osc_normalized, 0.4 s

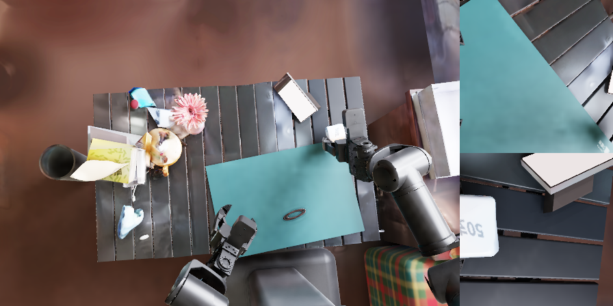R 450 -207 56, 40 4 -91, 10 -100 0, 54. L 250 109 119, 53 -30 -79, -60 -79 -10, 66. Camera 274 139 1257, 13 -2 -99, -9 -100 0

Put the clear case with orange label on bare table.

[0.203, -0.194, -0.052, 0.006, -0.002, -0.089, 0.73, -0.037, -0.186, -0.001, 0.089, 0.104, -0.194, -0.25]
